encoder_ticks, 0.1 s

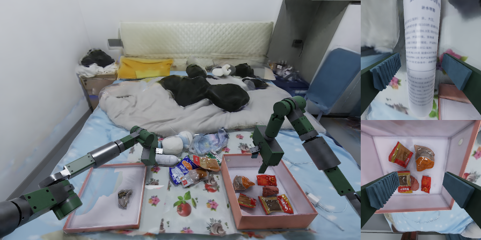R joints 153 -66 -123 -74 48 120 -66, 619 -348 192, 1 1 -100, 100 0 1, 75. L joints -138 -96 143 -42 -34 60 58, 789 115 42, 29 -23 -93, -95 8 -31, 71. Torso joints 505. Base. Camera 136 -3 786, 81 -1 -59, -2 -100 0
3787,1301,653,1208,2594,3413,1302,75,477,955,3678,1566,1657,2726,2712,71,505,0,0,2048

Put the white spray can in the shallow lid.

3787,1301,653,1208,2594,3413,1302,75,476,950,3677,1581,1656,2716,2718,71,505,0,0,2048
